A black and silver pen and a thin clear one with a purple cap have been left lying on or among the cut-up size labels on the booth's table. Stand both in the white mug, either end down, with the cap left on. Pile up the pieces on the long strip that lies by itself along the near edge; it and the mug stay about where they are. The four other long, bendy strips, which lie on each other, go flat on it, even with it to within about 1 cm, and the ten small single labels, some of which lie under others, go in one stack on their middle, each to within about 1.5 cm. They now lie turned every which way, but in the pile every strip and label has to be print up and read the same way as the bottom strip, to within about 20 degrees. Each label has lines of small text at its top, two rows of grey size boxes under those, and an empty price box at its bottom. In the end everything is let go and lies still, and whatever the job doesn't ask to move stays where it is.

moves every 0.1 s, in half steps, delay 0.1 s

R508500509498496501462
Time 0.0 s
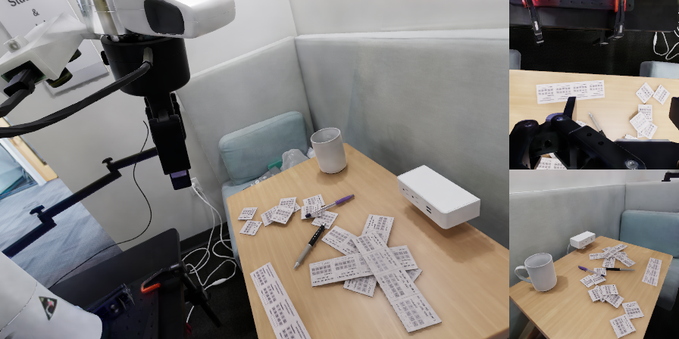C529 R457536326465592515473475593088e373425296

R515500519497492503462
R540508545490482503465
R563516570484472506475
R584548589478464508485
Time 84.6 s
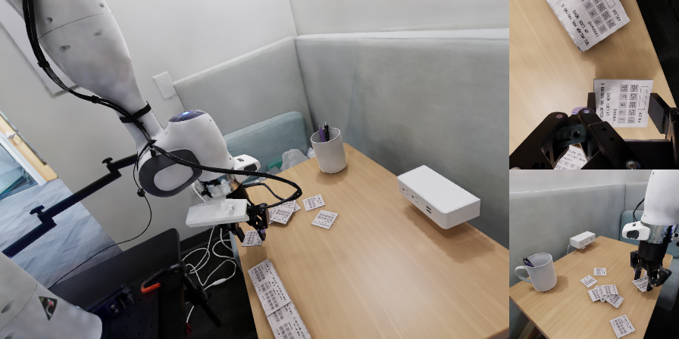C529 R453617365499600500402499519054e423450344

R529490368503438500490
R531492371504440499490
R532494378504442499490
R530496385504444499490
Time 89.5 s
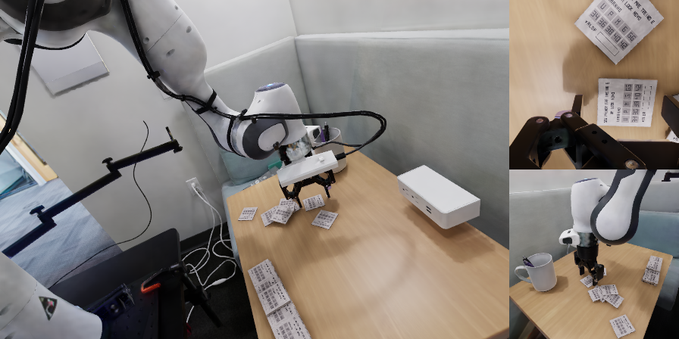C529 R495626396503600500400503495077e436472352

R491508502499502506500
R494506502
hold
hold
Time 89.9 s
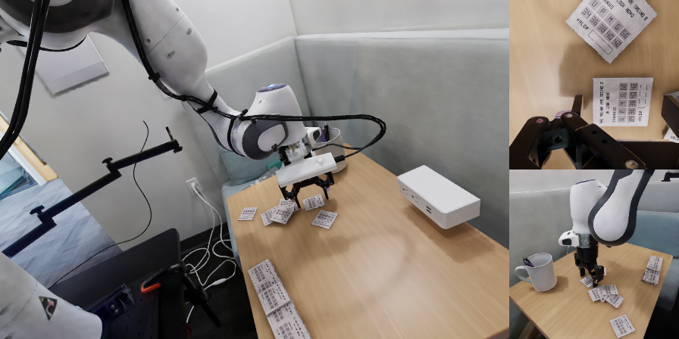C529 R494627396500600500400500497077e436473353

hold
hold
hold
hold
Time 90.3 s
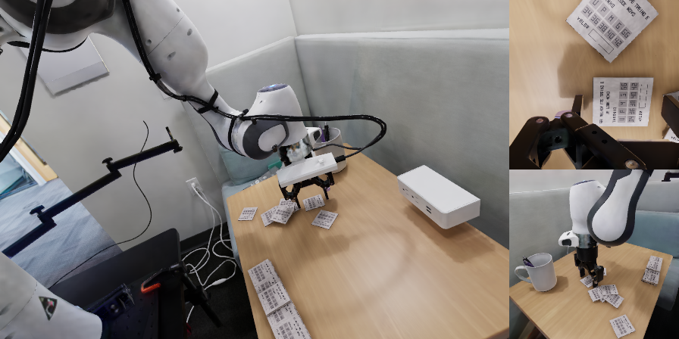C529 R494627396500600500400500496077e436473353

hold
R499498498500500500461
R499498498500500500461
R499498498500500500465
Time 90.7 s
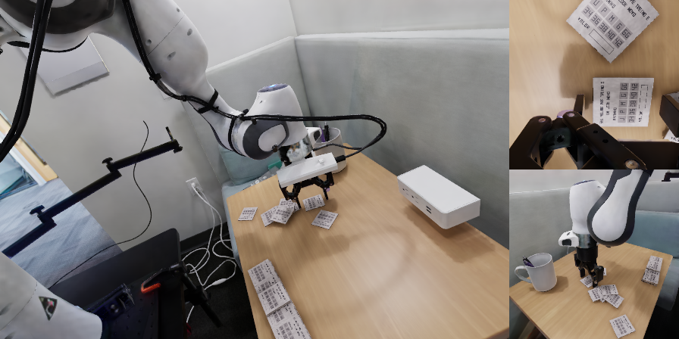C529 R494627396500600500400500495064e436473353

R500504497500500500475
R499508496500500500485
R493512495500500500495
R492512494
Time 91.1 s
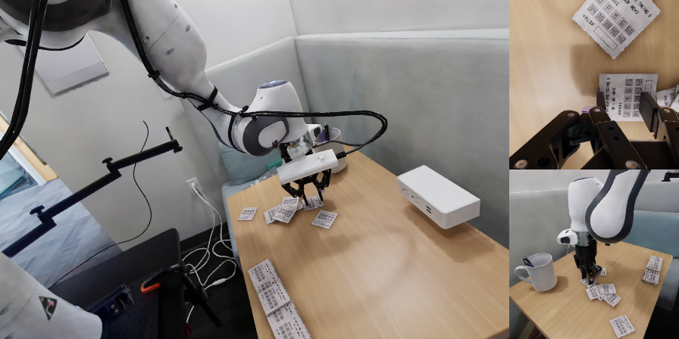C529 R495626397500600500400500495038e435472353

R492512494
R492512494
R493512495
R493510495498500501539
R493508495498500501539
R493500495498500501536
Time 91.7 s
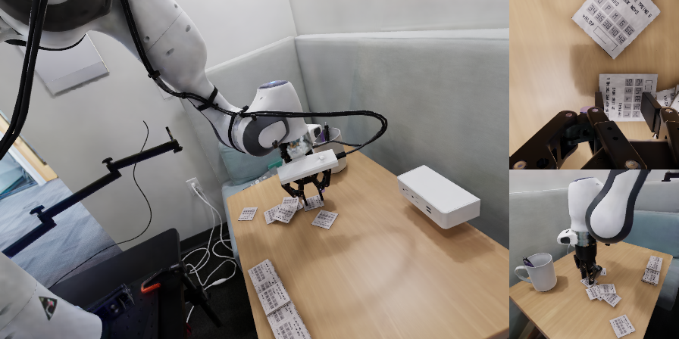C529 R495626396500600500400500495051e435473353

R495492497500500500526
R497480497500500500517
R499470498500500500507
R500470500
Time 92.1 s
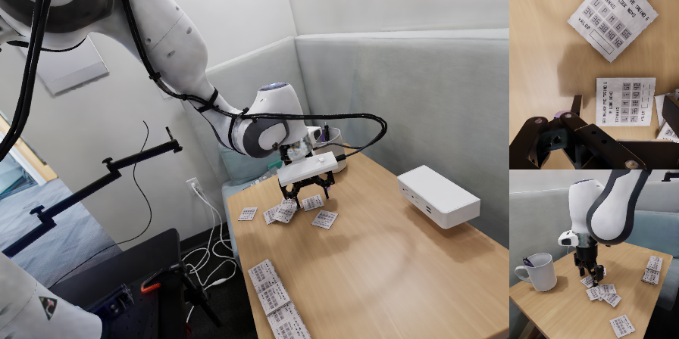C529 R494627396500600500400500495077e436473353

R499472498
R499474498
R497476497
R497476497
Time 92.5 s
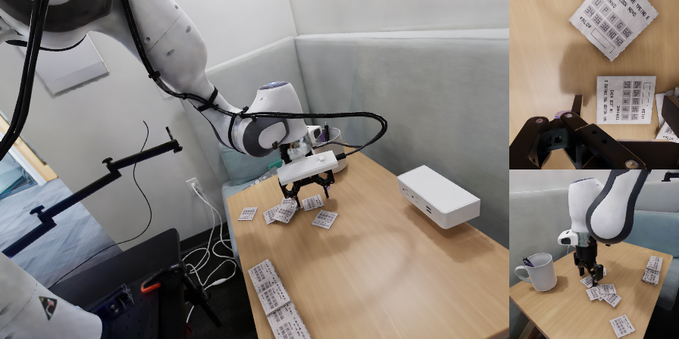C529 R495626396500600500400500495077e435472353

R497476497
R496478498
R496482498
R496490498
R497498497
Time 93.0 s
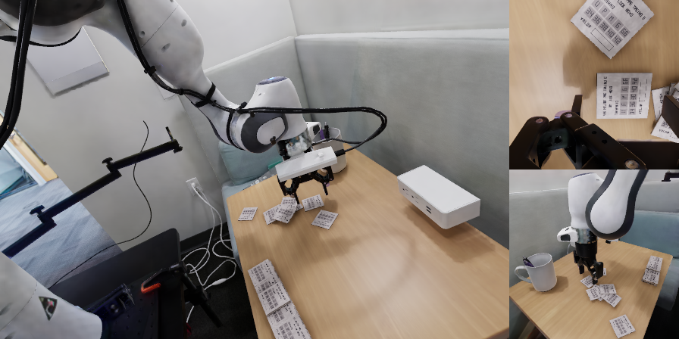C529 R494623396499600500400499496077e435470352

hold
R500504500
R501504502
R503502503
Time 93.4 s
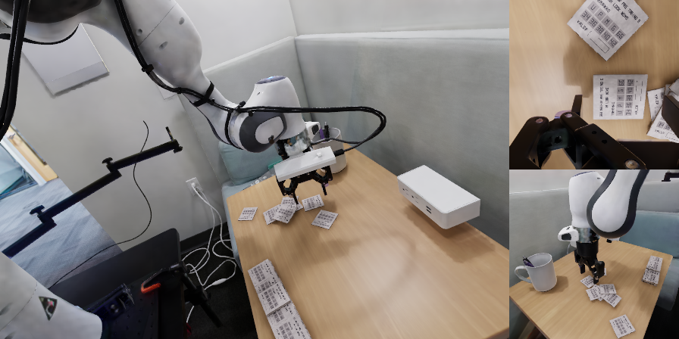C529 R494623396499600499400499495077e434470352

R504502502
R504502502
R504502502
R504502502
R504502502
R504502502
R504502502
R504502502
R503502503
R503502503
R503504503
R503498503
R501494502502504499500
R501486502502522499500
R500478500500538500500
R498478501500562500500
R494480502501580502500
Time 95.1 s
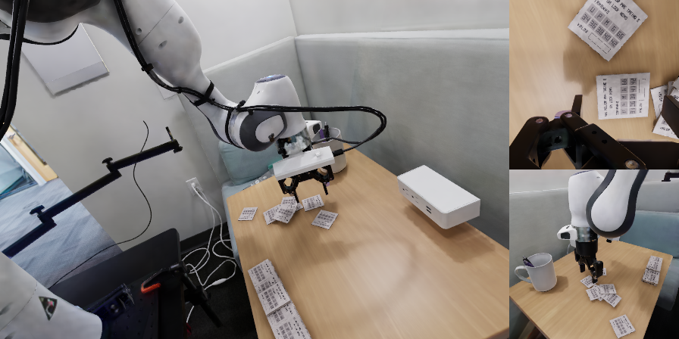C529 R495622396500600499400500505077e434469353

R490484503501592502500
R486488501501598502500
R486490499500602503500
R483494496501602504500
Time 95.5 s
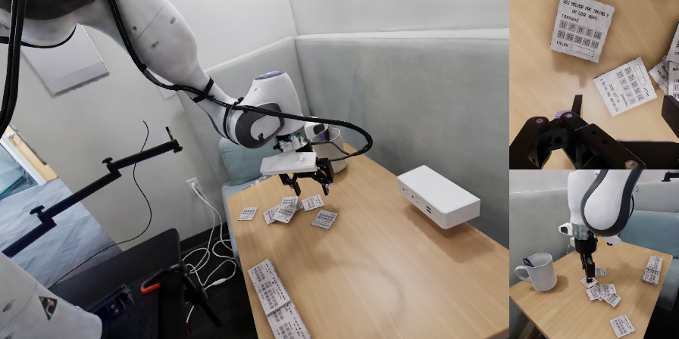C529 R496620397502600500415502552077e430469356

R482498494501602504500
R484502493501602504500
R482510491499602506500
R484518493499600506500
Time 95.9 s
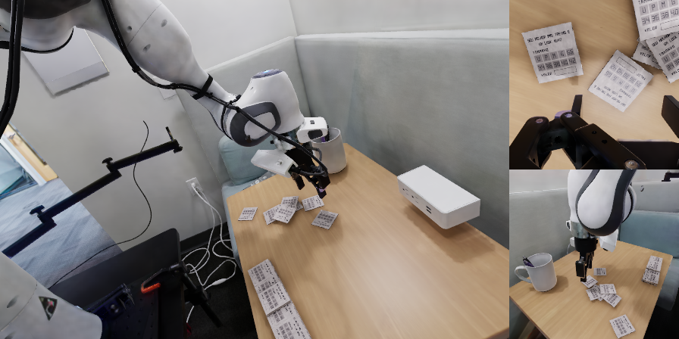C529 R496619397502600500445501583077e427469359

R485530494499586506500
R486540496499574506500
R490542498501552504500
R493542498501536504500
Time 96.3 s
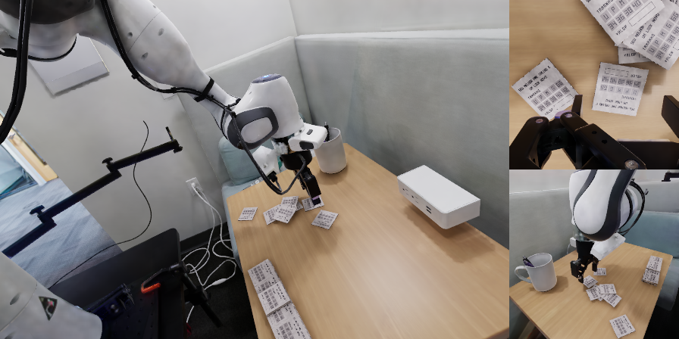C529 R494622396502600499482501598077e424471363

R496534501501522504500
R498524501501514504500
R498516501503510503500
R497510503503508503500
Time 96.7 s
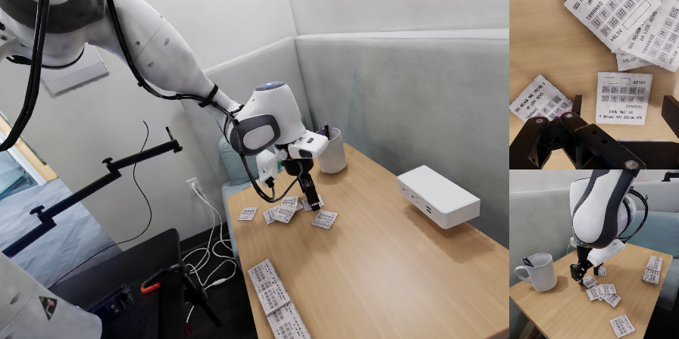C529 R494626396501600499491501600077e424474364

R496508501503506503500
R496508501503506503500
R494508499503506503500
R494508499503506503500
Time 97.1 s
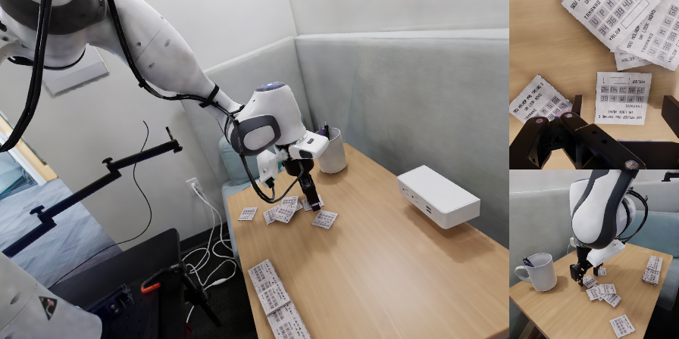C529 R494627396501600499493501600077e425475364

R497506500
R498504501
hold
hold
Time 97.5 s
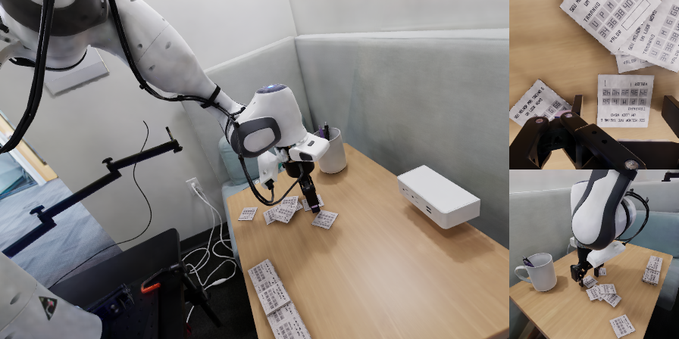C529 R494627396501600500495500600077e425475364

R497500503
R497498503
R496498501
hold
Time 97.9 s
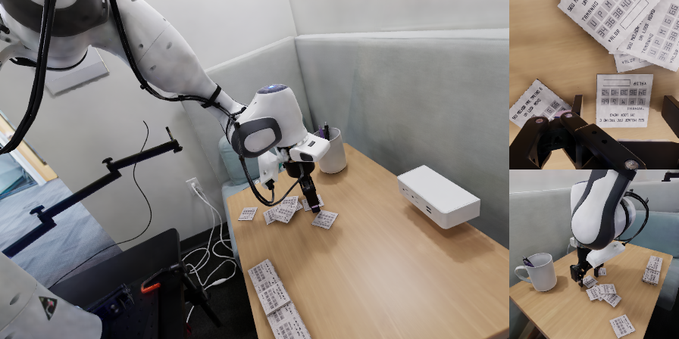C529 R494628396500600500495500600077e425475364

hold
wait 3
R500498500498498501461
R500498500498498501461
R500498500500498500464
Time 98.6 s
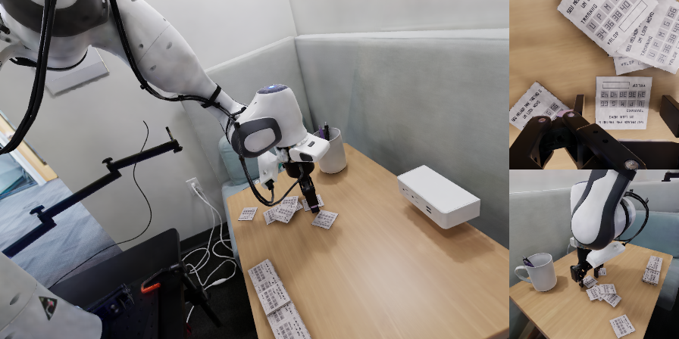C529 R493627396499600500495500600064e425475364

R500500497499498498474
R499504496497498500485
R496506495497498500489
R496504495497498500489
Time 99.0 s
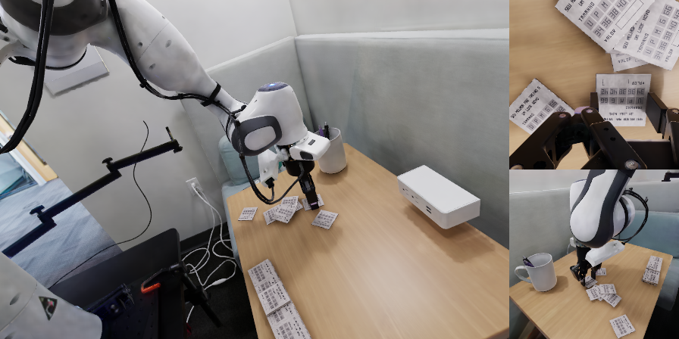C529 R494627397499600501495499600050e425475364

R496504495497498500489
R496504495
R499504496
R499504496
R498496494
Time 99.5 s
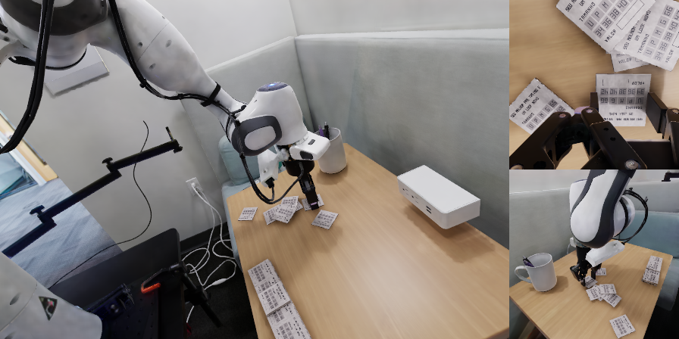C529 R494627397500600500494500600050e425475364

R496486493
R486462470499498498490
R477438449500496500490
R461422415500490500490
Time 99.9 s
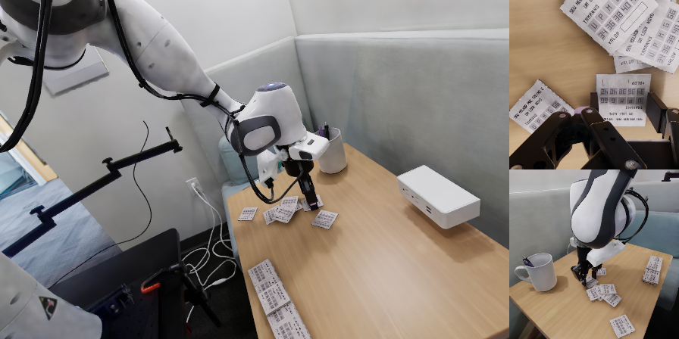C529 R492626394499600498493501600050e424472363

R452410392503486497490
R443420374505484496490
R434436363506484498490
R430452361507484496490
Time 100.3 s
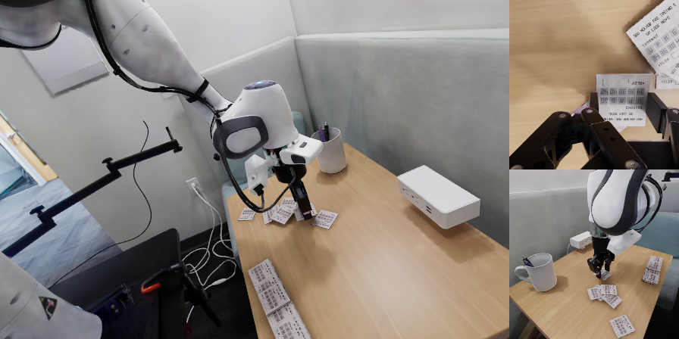C529 R485619377498600496485503599050e423463357

R431460365509484498490
R433464368510484497490
R439464372509484495490
R441464372508484494490
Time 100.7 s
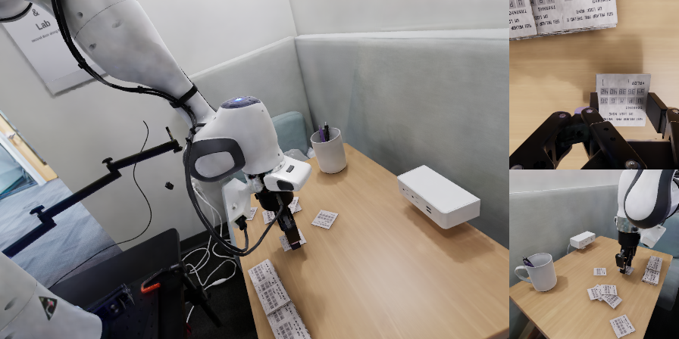C529 R475619358496600497478503597050e426455348

R444462372508484494490
R450466383508484494490
R457468391506486492490
R474480418505490491490
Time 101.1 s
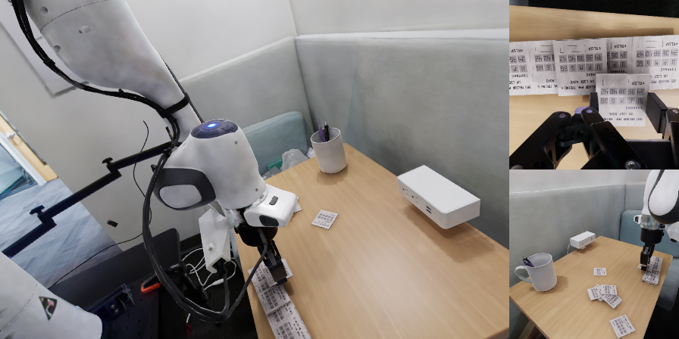C529 R463619336495600498468500595050e432451333

R487492441505494491490
R503500469504496489490
R513506487502498490490
R517506496501500492490
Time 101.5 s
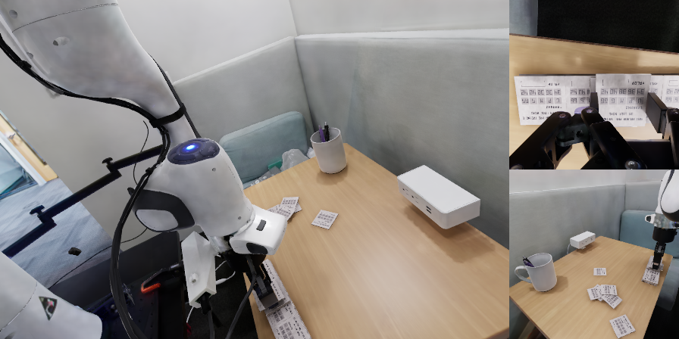C529 R459620329495600500465498594050e436451324

R520504499501500492490
R526498500500500490490
R530496499500500490490
R529494497501500492490
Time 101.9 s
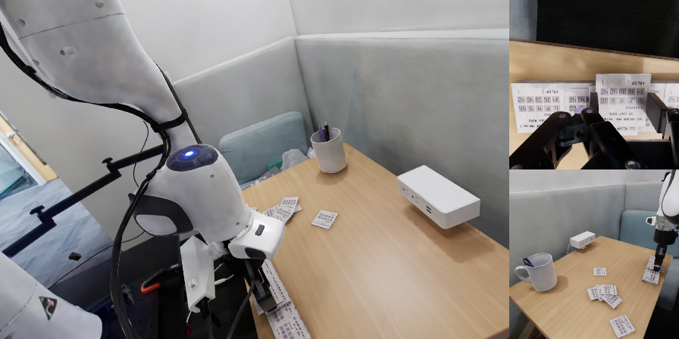C529 R458621329495600500465498594050e438452323

R529494497501500492490
R529494497501500492490
R529494497501502492490
R524494498501502492490
R516496497
